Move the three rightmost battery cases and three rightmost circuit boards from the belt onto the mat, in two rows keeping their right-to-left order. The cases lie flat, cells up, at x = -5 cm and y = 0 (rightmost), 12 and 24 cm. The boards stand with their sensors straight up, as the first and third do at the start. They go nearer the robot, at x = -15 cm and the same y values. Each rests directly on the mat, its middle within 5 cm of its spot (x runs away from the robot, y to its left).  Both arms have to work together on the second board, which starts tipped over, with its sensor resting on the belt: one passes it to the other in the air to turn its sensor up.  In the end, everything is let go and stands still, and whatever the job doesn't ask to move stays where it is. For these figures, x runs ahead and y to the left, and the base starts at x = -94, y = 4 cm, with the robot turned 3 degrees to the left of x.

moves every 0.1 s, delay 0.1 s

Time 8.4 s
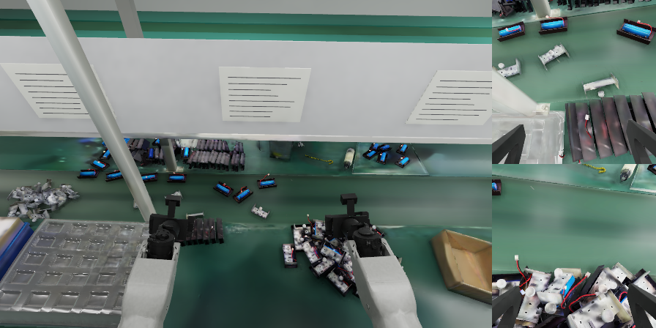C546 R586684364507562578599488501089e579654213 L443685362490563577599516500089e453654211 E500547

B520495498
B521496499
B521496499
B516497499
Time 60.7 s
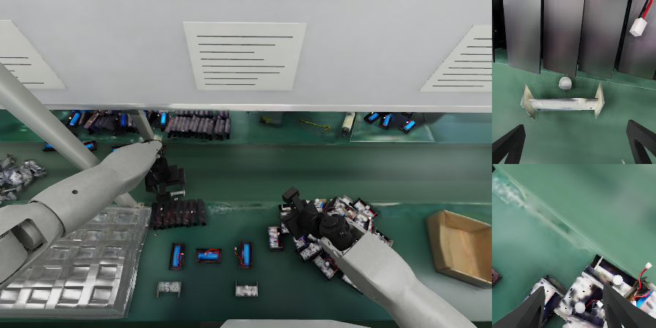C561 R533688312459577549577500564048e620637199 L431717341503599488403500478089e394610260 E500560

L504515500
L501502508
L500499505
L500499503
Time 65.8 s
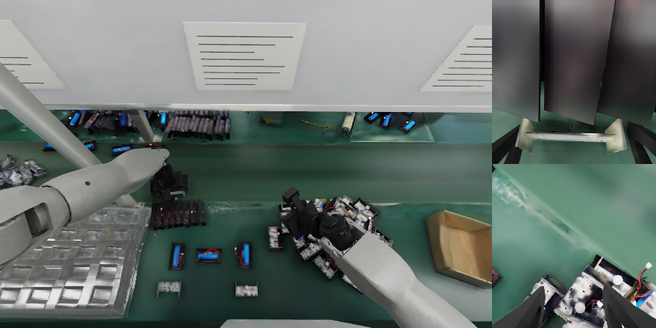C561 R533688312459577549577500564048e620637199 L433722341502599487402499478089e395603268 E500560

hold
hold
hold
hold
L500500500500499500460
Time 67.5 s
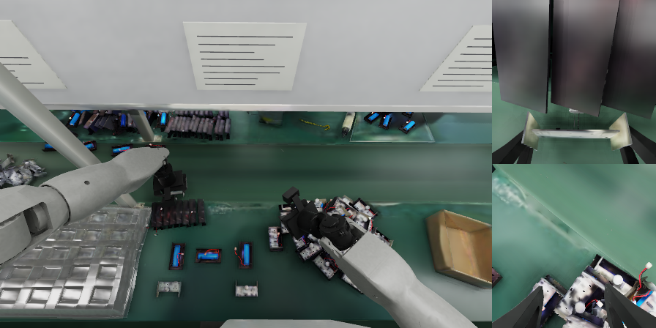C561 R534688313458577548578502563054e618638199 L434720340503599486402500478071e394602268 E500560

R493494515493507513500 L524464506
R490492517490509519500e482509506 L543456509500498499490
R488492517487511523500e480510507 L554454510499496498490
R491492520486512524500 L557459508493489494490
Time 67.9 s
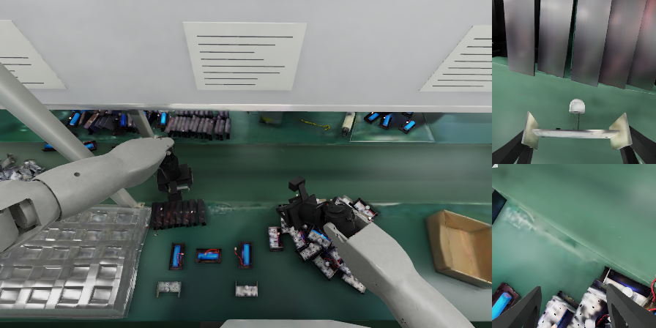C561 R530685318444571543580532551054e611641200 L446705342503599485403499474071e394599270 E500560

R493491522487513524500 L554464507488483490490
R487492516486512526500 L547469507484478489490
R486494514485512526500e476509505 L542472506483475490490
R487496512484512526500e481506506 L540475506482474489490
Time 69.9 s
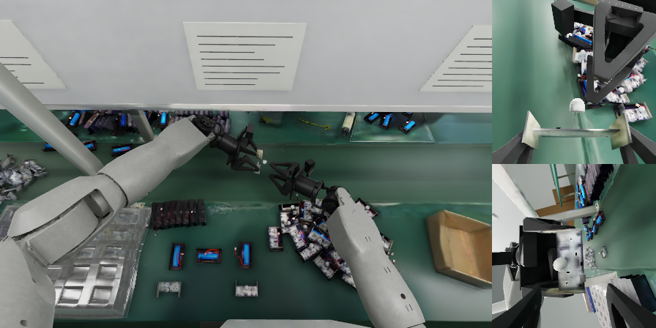C561 R522674344418517555500596472054e584649209 L513676351583548473485473405071e417615276 E500560

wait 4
R496500503
R492499506
R485499512e506499516
R479500516e505498521
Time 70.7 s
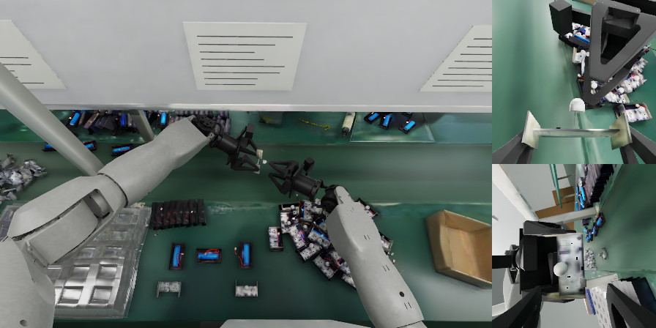C561 R519675347419517556500596471054e584649211 L513676351583548473485473405071e417615276 E500560

R480501515
R490501516
R491502510
R491502506e505498510
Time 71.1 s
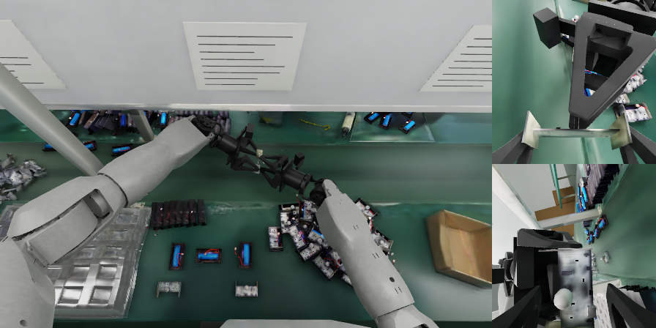C561 R512675352419517556500596472054e584649218 L513676351583548473485473405071e417615276 E500560

R493500502e507498507
hold
R508501503
R504502501
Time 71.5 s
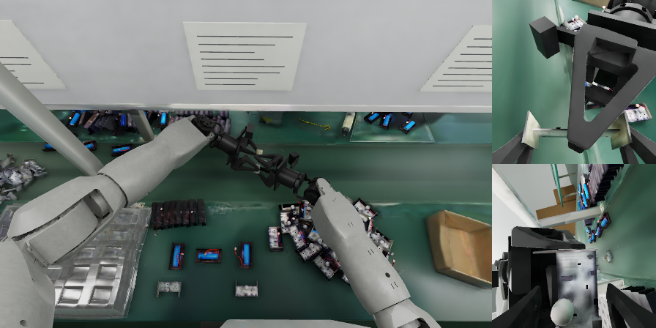C561 R510675352418516556500596472054e585649219 L513676351583548473485473405071e417615276 E500560

hold
hold
hold
hold
R500500500500500500460
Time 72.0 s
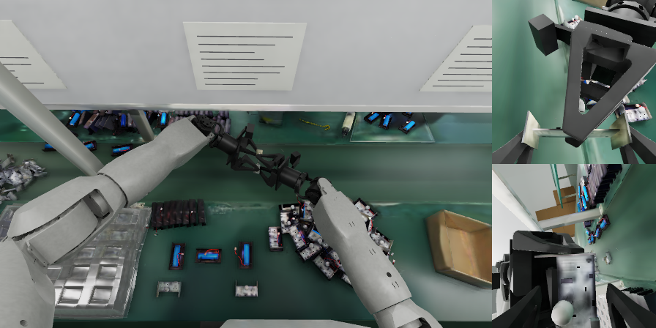C561 R511675352419516556500596472054e585649219 L513676351583548473485473405071e417615276 E500560

R500500500500500500460
R500500500500500500460
R499499500501500500471
R500499500501500500471
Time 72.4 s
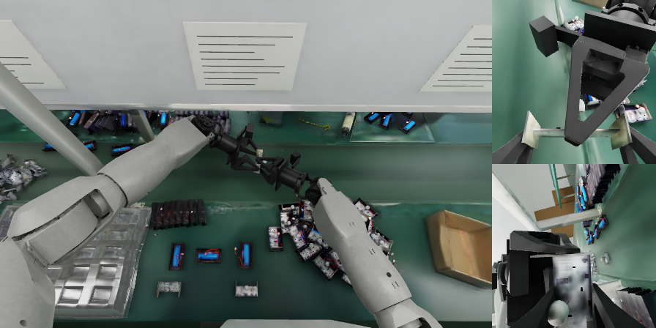C561 R511676352419517555501596472029e585649219 L513675351584548473485473405071e417615276 E500560

R500498500500500500471
hold
hold
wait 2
L499500500500500500520
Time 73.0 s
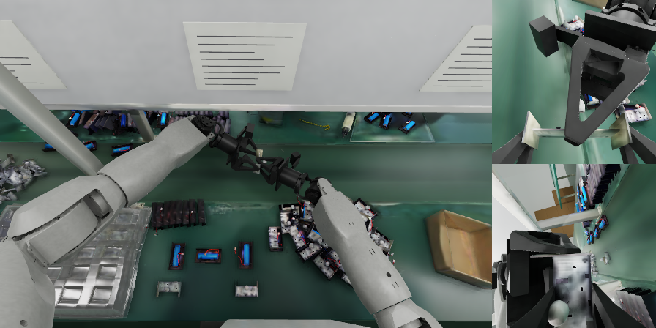C561 R511676352419517555501596472029e585648219 L513675351584548473485473405071e417615276 E500560

L500500500500500500520
L499500500500500500519
hold
hold
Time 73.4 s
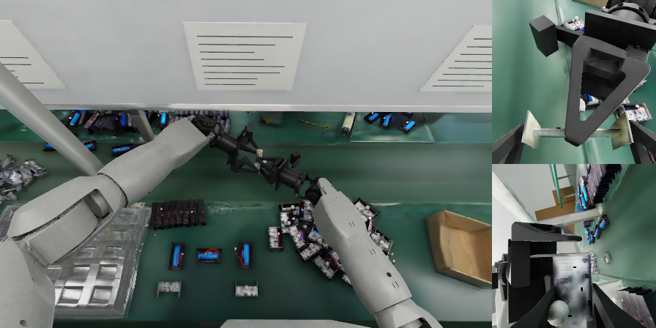C561 R511675352419517555500596472029e586648219 L513675351584548473485473405089e417614276 E500560

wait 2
R507501498 L498499500
R514501496 L495497501
R516508482504496497490 L488494504
R513517468508491494490e537493489 L483490506
R500527451512484488490e545490491 L477485509
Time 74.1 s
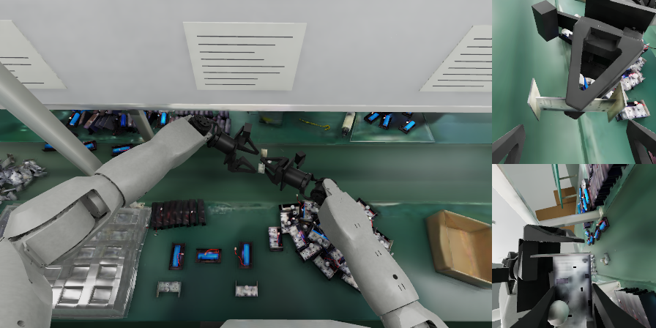C561 R515676348417515554504598479029e592647217 L509675351583548473486472405089e415613275 E500560

R491532444515479484490 L474483510
R487526446518477482490 L474481512
R483520451519476482490 L476483511
R478514455520476482490 L482486508
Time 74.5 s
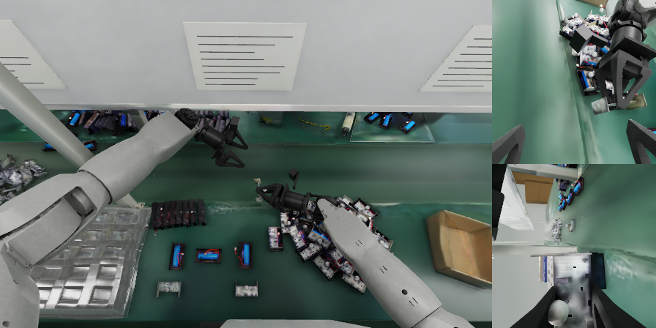C561 R509689324409528531532595507029e606643217 L500670354583548473486472405089e411611275 E500560

R479509463521476483490 L486489506
R479505465522476483490e524487525 L491492504
R479506465522476482490e520487526 L494493503
R480505467522476482490 L498495502
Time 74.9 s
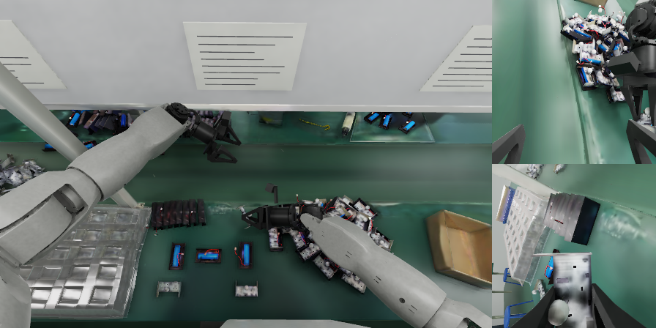C561 R498694306411545509544577547029e614639223 L495667355583549473486472405089e409609275 E500560

R478505468521476482490 L500496502
R475504467521476483490 L501496502
R474504464521475482490 L501496502
R473506462521476482490 L501497501
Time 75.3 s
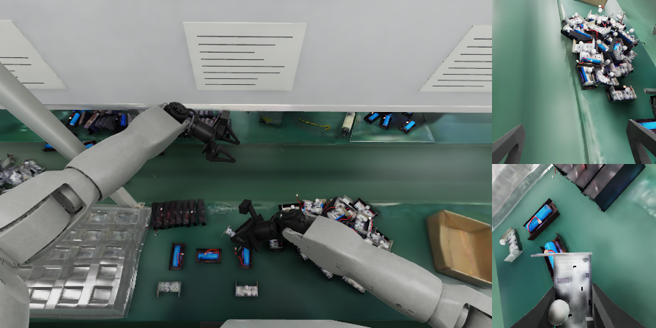C561 R490699291425566497538546580029e616636232 L495667356583549473486472405089e408609275 E500560

R470506463520476483490
R467508461519477484490
R466511461519478484490
R469515466515482487490e469503527
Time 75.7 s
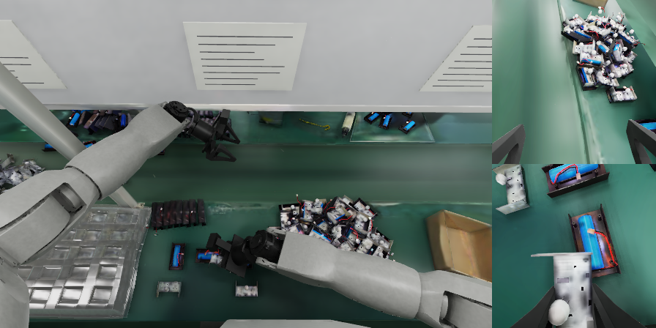C561 R479705273445584497516514598029e610636241 L495666356583548474486472405089e408609275 E500560

R472518471512485490490e469503523
R483520488509491493490
R491522497506496495490
R499518501502499497490
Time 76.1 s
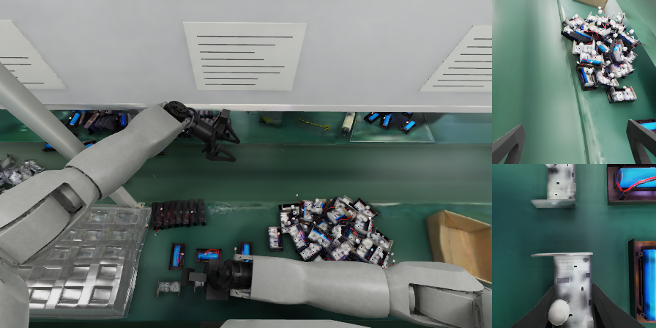C561 R470712264453588500501501600029e600638247 L495666356583548474486472405089e408609275 E500560

R501514502
R499506501
R499502500
hold
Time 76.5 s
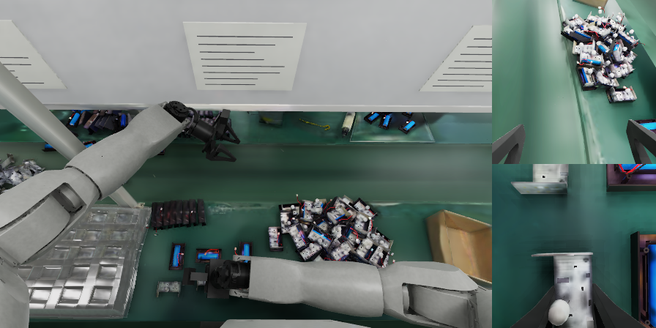C561 R471716265455589501502500600029e599638247 L495666356583548474486472405089e408609275 E500560

hold
R499500500500500500521
R499500500500500500521
R499500500500500500520
hold
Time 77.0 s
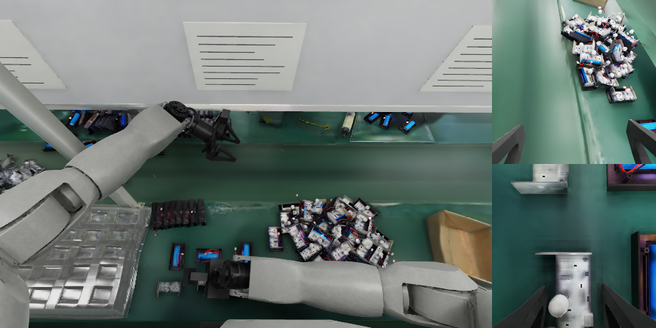C561 R471716265455589501502500600048e599638247 L495666356583548474486472405089e408609275 E500560

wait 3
R502493500
R503486500
R508472499500500504500
R512461502500500508500
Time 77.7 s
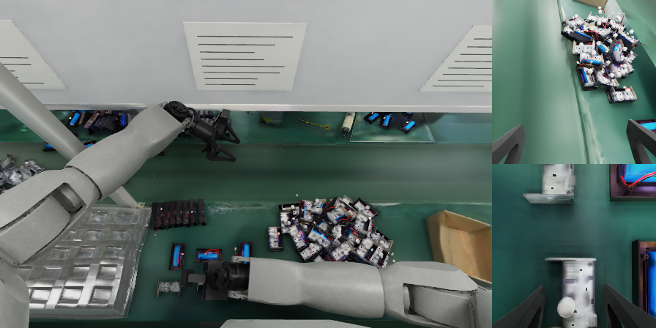C561 R470710263452588500500500600049e602637247 L495666356583548474486472405089e408609275 E500560

R517463505500500512500
R516469505501501514500
R513480502500501510500
R510488500499501505500
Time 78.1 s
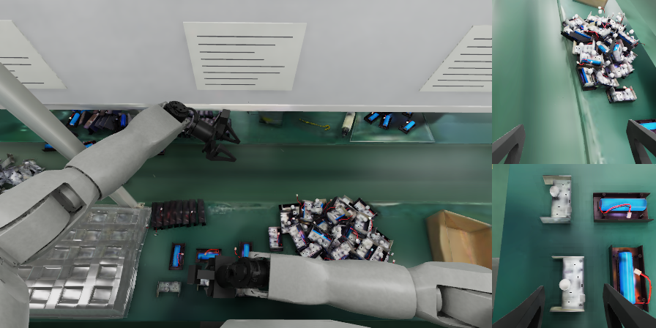C561 R475696266438578501501499600049e611634246 L495666356583548474486472405089e408609275 E500560

R505495498
R500497496
R501499498
hold
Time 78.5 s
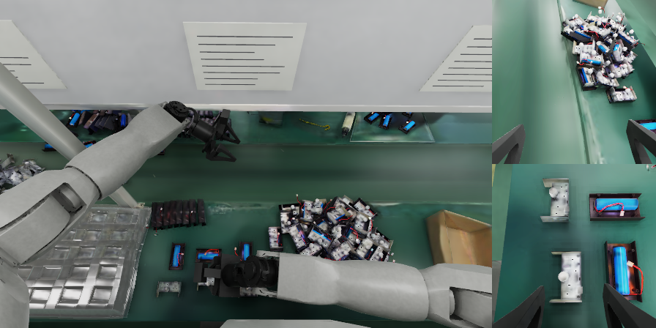C561 R476695265437578501501500600049e615633245 L495666356583548474486472405089e408609275 E500560

hold
hold
hold
hold
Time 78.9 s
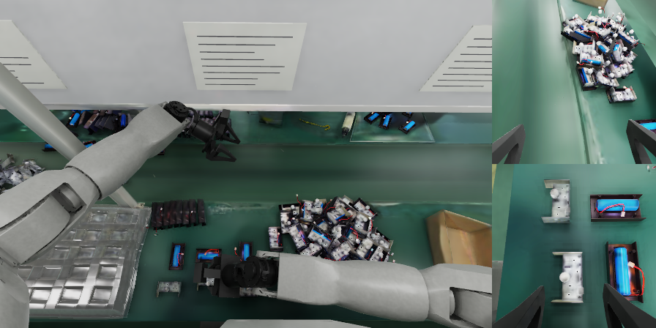C561 R475695265437577501501500600049e615633245 L495666356583548474486472405089e408609275 E500560

hold
hold
hold
hold
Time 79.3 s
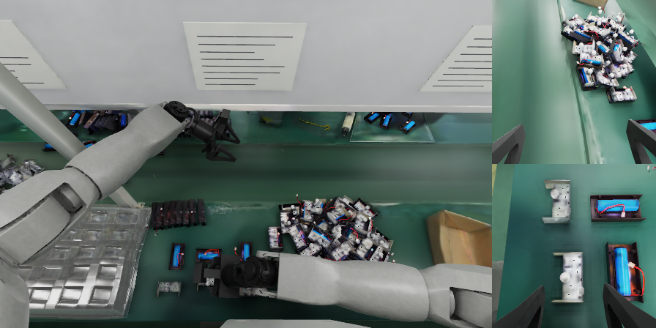C561 R475695265437577501501500600049e615633245 L495666356583548474486472405089e408609275 E500560

hold
hold
hold
hold
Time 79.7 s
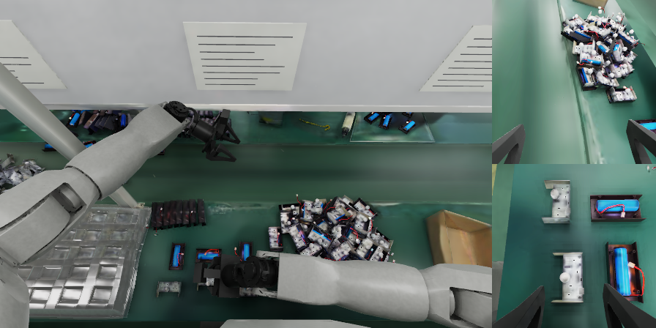C561 R475695265437577501501500600049e615633245 L495666356583548474486472405089e408609275 E500560

done
